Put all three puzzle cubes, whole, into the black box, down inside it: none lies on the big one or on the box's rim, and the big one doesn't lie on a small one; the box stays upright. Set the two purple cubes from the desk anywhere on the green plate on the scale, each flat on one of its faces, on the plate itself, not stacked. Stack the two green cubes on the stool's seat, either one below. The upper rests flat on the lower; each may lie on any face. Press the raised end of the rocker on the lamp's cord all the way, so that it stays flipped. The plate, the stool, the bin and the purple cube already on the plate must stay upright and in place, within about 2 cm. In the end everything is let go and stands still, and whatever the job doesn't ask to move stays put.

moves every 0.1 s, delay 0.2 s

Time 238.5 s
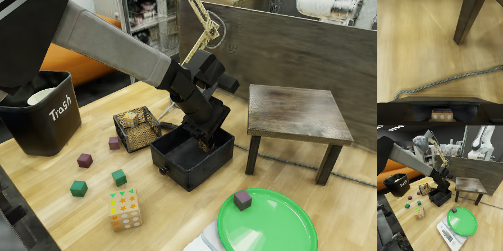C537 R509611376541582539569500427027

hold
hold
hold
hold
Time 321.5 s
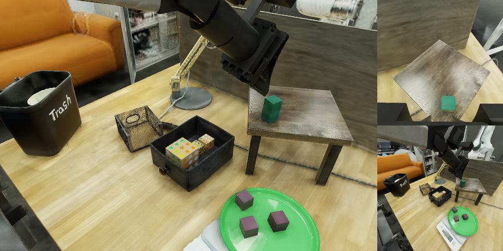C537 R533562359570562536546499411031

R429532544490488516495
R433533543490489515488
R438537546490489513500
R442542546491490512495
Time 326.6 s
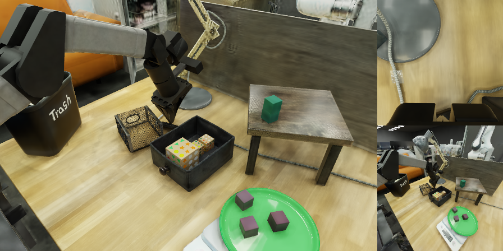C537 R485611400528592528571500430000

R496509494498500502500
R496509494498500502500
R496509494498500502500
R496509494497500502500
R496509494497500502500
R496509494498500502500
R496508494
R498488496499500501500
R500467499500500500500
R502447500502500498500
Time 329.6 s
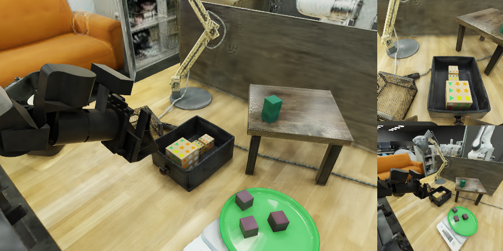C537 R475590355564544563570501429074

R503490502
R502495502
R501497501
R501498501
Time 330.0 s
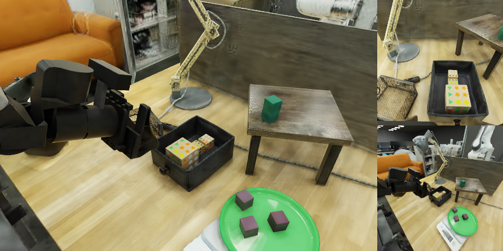C537 R475587355565542564570500429074

R501498501
R501498501
R501499501
R501498501
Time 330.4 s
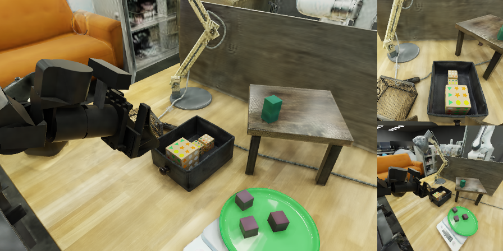C537 R475587355565541564570500429074

R501498501
R501498501
R501499501
hold
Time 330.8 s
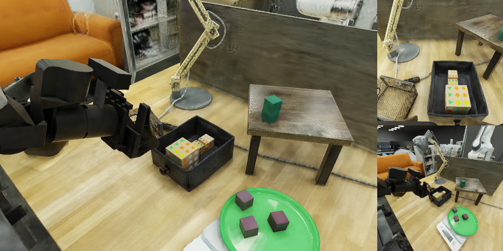C537 R475587355565541564570500429074

hold
hold
hold
hold
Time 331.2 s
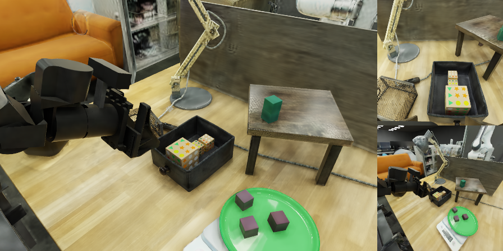C537 R475586355565541564570500429074

done
